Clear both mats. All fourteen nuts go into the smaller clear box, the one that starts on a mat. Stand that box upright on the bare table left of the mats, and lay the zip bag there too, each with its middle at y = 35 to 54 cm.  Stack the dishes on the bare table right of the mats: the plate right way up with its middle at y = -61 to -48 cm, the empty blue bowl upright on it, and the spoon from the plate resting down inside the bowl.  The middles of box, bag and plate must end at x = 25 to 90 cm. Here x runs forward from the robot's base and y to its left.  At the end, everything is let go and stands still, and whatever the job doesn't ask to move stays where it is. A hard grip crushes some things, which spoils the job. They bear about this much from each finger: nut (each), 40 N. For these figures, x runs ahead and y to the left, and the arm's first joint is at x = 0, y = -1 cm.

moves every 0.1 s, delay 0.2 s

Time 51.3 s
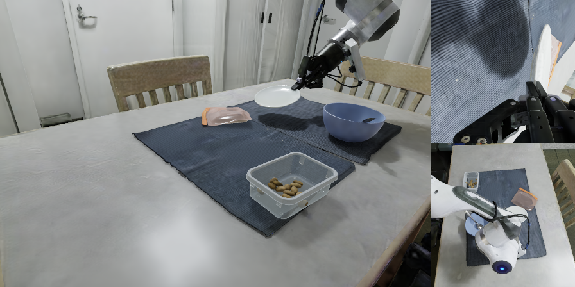C528 R564558457430564469442423474004e626455374

R504500493
R503499495
R502499497
R502498498
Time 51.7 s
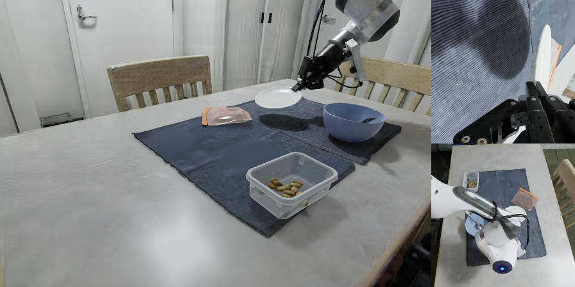C528 R565559456430564467441423475004e626455374

R501497499
R500498499
hold
hold
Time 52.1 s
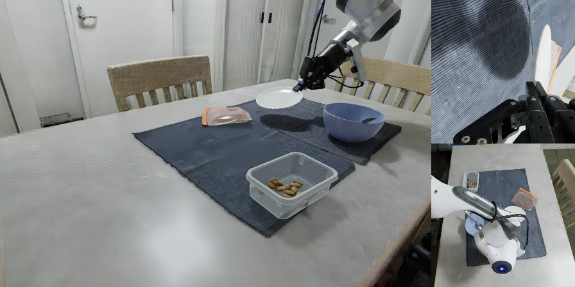C528 R565558455431564467441423475004e626454374

hold
hold
hold
hold
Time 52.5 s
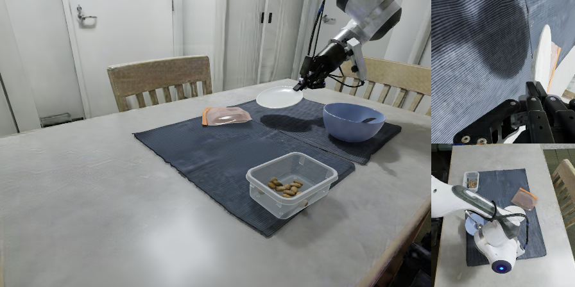C528 R565558455431564467441423475004e627453374

R510500504501504500496
R521500507501507500496
R543498514501515500496
R560496520501522501496
R572494524501527502496
R578493524501529502496
R579493523502530502496
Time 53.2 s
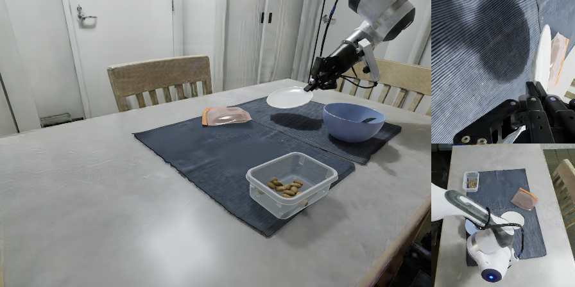C528 R584558460427565480436424487004e633449372

R576493523502530501496
R574494522502530501496
R573494522502529500496
R574495523502529500496
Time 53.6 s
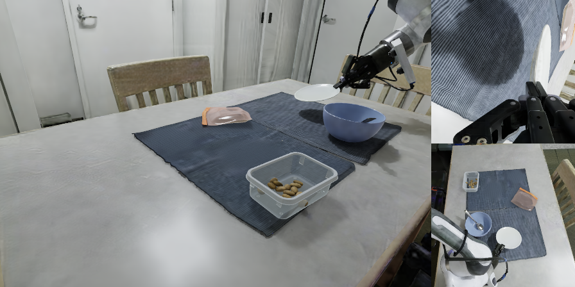C528 R606557466424565499435424503004e641445368

R575495524501530500496
R576495525501530501496
R577495525500531501496
R574499524500529501496
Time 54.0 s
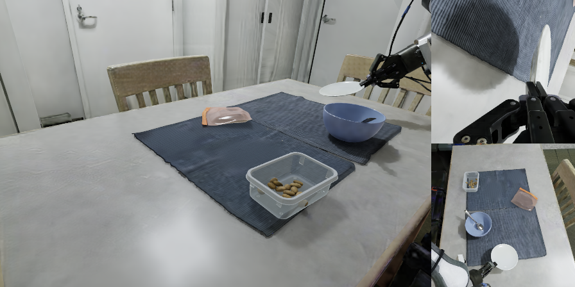C528 R632555473428565523439424521004e649442365

R571503523500528501496
R550519518500521501496
R531534514500515501496
R513542511500509500496
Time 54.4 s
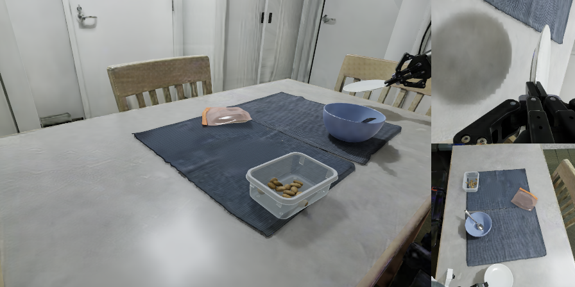C528 R652555477435565539445424535004e653443364

R504545511500506500496
R502542513502504500496
R502538516503503500496
R503532517503502499496
